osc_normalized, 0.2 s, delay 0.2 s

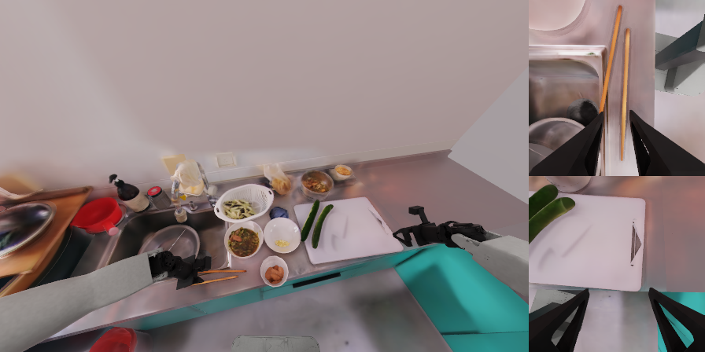R 484 -529 351, 49 12 -86, 23 -97 0, 89. L 345 325 238, 7 -37 -92, -98 -21 1, 38. Base. Camera 153 61 998, 72 1 -69, 1 -100 0

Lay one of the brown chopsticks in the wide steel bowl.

[0.000, 0.000, 0.000, 0.000, 0.000, 0.000, -0.98, -0.013, -0.035, -0.006, 0.006, -0.002, -0.022, 0.16, 0.000, 0.000, 0.000]
